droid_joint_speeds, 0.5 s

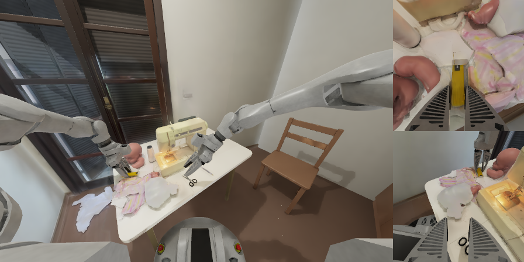R joints 45 -36 -134 -105 74 -9 33, 297 71 144, -8 64 -77, 99 12 0, 50. L joints -35 53 152 -56 -48 -10 -59, 383 462 21, 3 -20 -98, -98 -18 1, 34. Base. Camera -125 24 593, 89 -1 -46, -1 -100 0

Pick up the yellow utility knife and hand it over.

[0.00, 0.00, 0.00, 0.00, 0.00, 0.00, 0.00, 0.57, -0.01, 0.00, 0.01, -0.01, 0.00, 0.01, 0.01, 1.00, 0.000, 0.000, 0.000]
